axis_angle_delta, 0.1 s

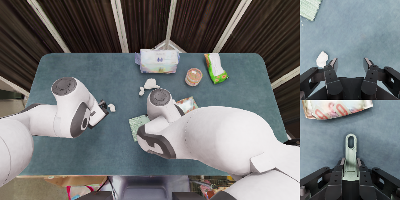R 431 -65 20, 0 -1 -100, -95 -31 0, 20. L 434 216 88, 0 0 -100, -72 69 0, 52. Camera 221 -28 833, 38 0 -93, 1 -100 1

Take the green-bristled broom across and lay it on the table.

right position: -0.1 0.0 1.9; gripper: 0.0
left gripper: 5.2
